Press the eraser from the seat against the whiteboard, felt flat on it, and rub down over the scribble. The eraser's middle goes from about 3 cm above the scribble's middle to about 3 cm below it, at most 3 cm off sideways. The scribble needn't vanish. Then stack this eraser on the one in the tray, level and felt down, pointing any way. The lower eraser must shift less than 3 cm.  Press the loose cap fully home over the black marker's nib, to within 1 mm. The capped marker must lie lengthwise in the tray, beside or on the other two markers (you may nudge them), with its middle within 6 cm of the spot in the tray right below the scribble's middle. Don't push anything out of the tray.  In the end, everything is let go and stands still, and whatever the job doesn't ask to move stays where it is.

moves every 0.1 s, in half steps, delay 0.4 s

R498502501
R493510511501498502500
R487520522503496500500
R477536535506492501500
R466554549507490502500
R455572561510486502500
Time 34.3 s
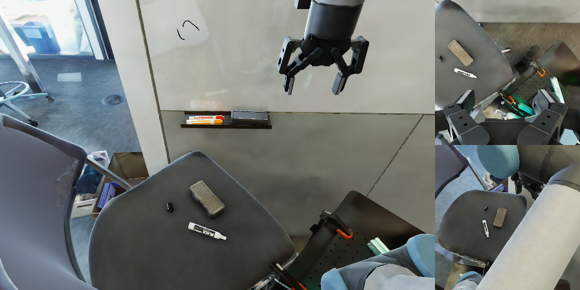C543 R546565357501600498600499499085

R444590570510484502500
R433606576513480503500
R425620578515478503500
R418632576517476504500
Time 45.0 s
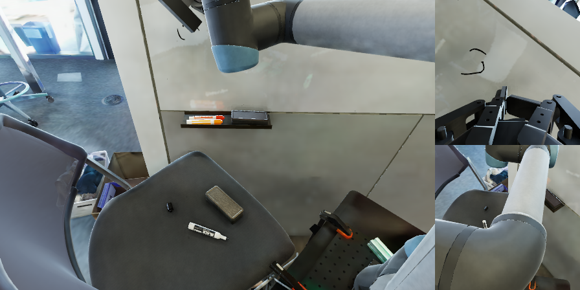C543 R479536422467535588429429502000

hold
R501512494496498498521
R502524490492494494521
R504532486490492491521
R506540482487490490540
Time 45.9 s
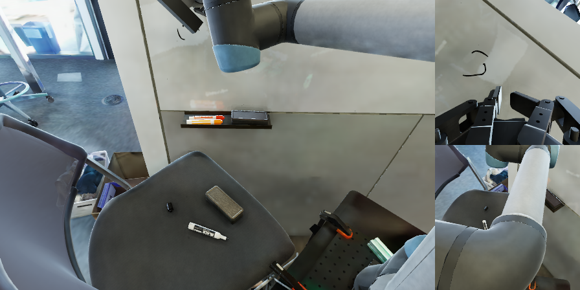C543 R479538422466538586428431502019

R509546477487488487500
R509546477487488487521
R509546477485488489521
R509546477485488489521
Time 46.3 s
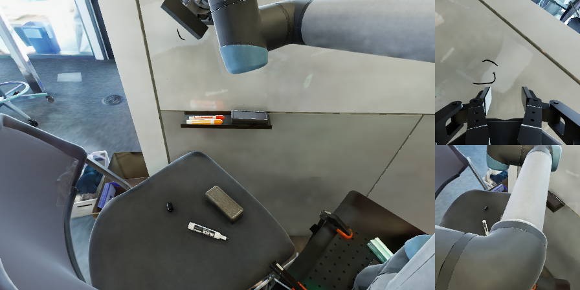C543 R479543419464544582425434502042

R509548477484486487521
R509548477486486486506
R509546477486486486500
R509546477487488487522
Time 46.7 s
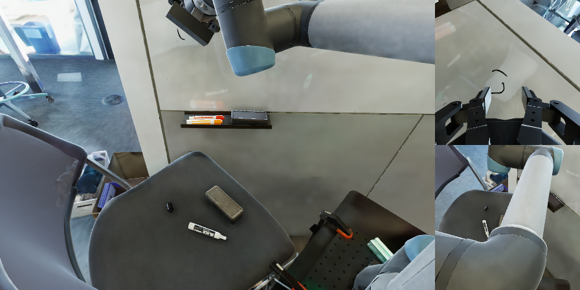C543 R480548417462550578421438502050

R509546477487488487521
R509546477485488489521
R509548477484488487520
R509548477484486487506
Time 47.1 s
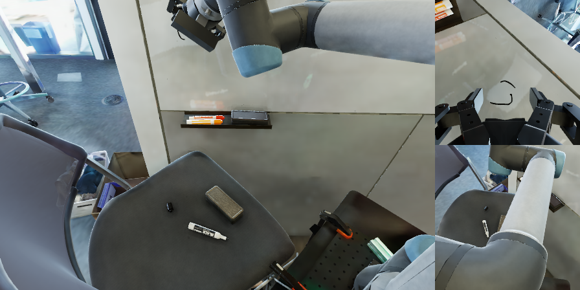C543 R481554415461557572418443501064

R509546477485486489500
R509546477487486487500
R509546477487488487500
R511548475487488487500
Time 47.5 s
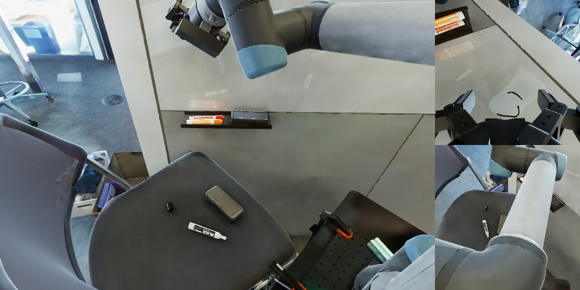C543 R482559412460563567415447500085

R511548475486488486500
R511548475484486487500
R509546477484488487500
R509546477485488489500
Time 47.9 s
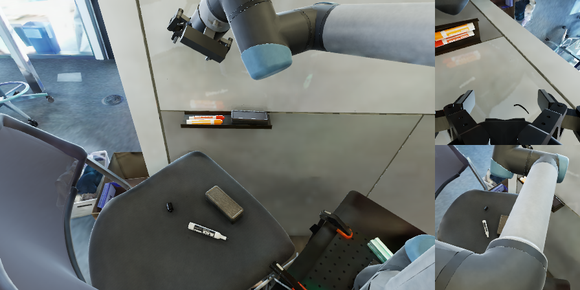C543 R482564410460568561413451498085

R509546477485488489500
R511546475487486487500
R511548475486486486500
R511548475486486486500
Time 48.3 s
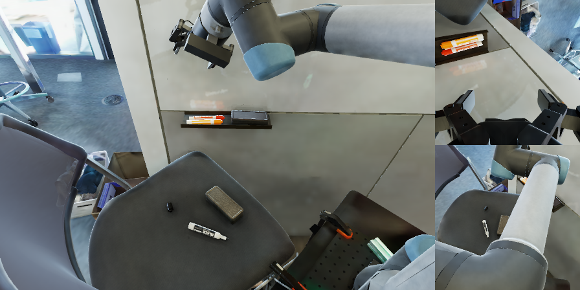C543 R483570407461574555410456496085

R509546477487488487500
R509546477485488489500
R509548477485488489500
R509550477484488487500
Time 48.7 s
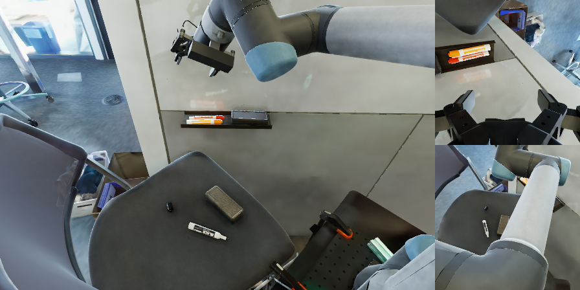C543 R484576405462579548408461493085

R509552477484486487500
R509554477484486487500
R509552477484486487500
R509552477484488487500
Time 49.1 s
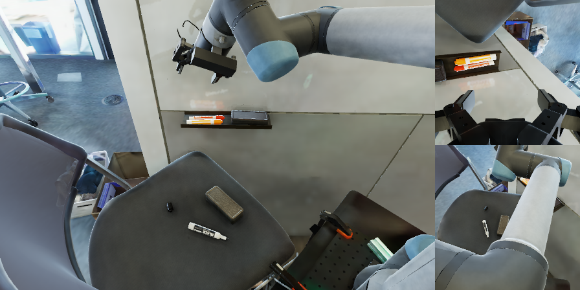C543 R485580402464583541407464490085

R509552477486488486500
R509552477486488486500
R509552477486486486500
R509552477484486487500
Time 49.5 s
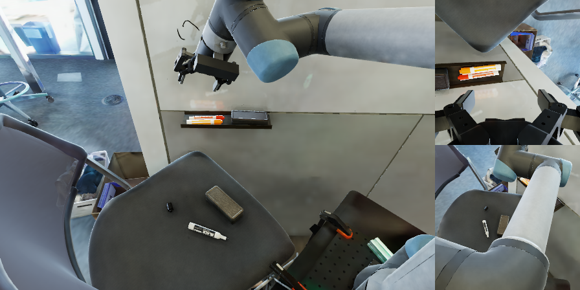C543 R486585400466587535406468488085

R506550476484486487500
R506550476484488487500
R508548478484488487500
R508548478484488487500
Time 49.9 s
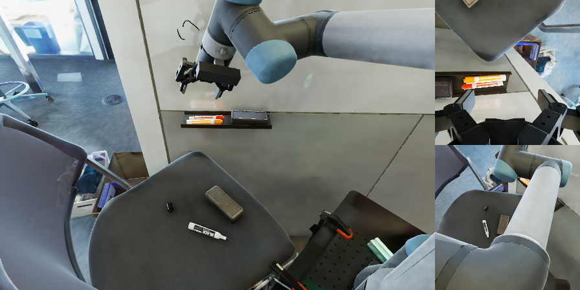C543 R487591397469591529405473485085

R508548478484486487500
R506548476486486486500
R506546476487486487500
R506546476487486487500
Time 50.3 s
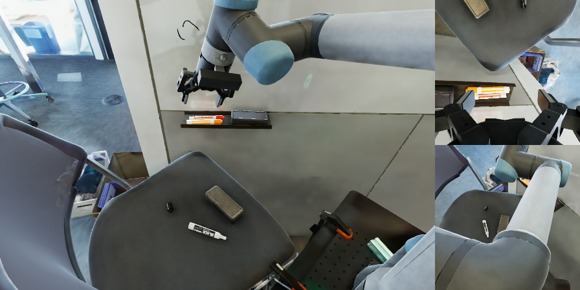C543 R488597395473594521405476481085

R506546476487486487500
R506546476485486489500
R506546476484488487500
R506548476484488487500
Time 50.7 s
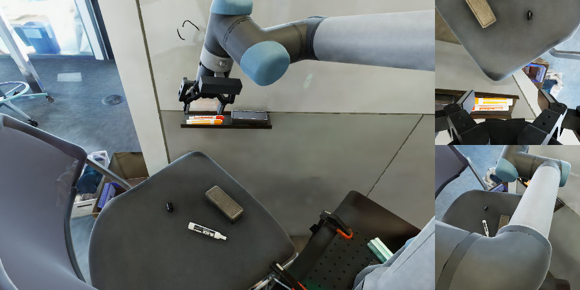C543 R489602392477596514405480477085

R508546478484488487500
R508546478487488487500
R508546478487486487500
R508546478487486487500
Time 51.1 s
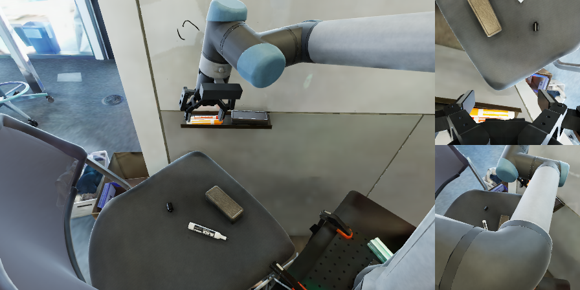C543 R490607390481598508405484473085

R508546475486486486500
R508546475486486486500
R508544478486486486500
R508546478484486487500
